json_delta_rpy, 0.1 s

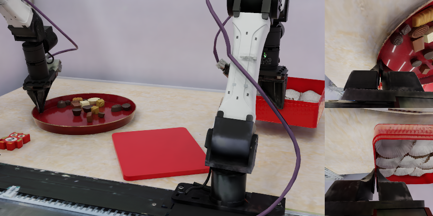R 386 -369 96, -1 -1 -100, 99 -14 -1, 4. L 368 316 22, 23 2 -97, 17 -98 2, 0. Camera -683 -397 435, 90 28 -32, 30 -95 0

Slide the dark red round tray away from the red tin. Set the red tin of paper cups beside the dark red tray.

{"right": {"position": {"x": -3.7, "y": 13.2, "z": 1.1}, "rotation": {"roll": 0.0, "pitch": 0.2, "yaw": 1.6}, "grip": 0.00}, "left": {"position": {"x": -2.1, "y": 9.6, "z": 0.2}, "rotation": {"roll": -0.1, "pitch": 0.1, "yaw": 0.0}}}
